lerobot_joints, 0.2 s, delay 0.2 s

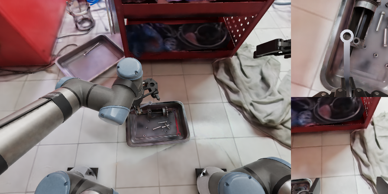R joints -73 -54 -112 -77 81 16, 376 -366 435, 48 -2 -88, -2 -100 1, 87. L joints -108 -85 -128 -57 90 49, 330 52 119, -1 0 -100, -92 -39 0, 9. Camera 75 2 768, 44 1 -90, 0 -100 -1
{"right_j1.pos": -72.7, "right_j2.pos": -53.6, "right_j3.pos": -111.6, "right_j4.pos": -77.3, "right_j5.pos": 81.0, "right_j6.pos": 15.7, "right_grip.pos": 100, "left_j1.pos": -107.8, "left_j2.pos": -85.4, "left_j3.pos": -128.3, "left_j4.pos": -56.6, "left_j5.pos": 90.2, "left_j6.pos": 48.7, "left_grip.pos": 10}

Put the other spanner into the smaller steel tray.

{"right_j1.pos": -72.7, "right_j2.pos": -53.6, "right_j3.pos": -111.6, "right_j4.pos": -77.3, "right_j5.pos": 81.0, "right_j6.pos": 15.7, "right_grip.pos": 100, "left_j1.pos": -130.5, "left_j2.pos": -89.6, "left_j3.pos": -128.8, "left_j4.pos": -51.9, "left_j5.pos": 90.1, "left_j6.pos": 43.3, "left_grip.pos": 0}
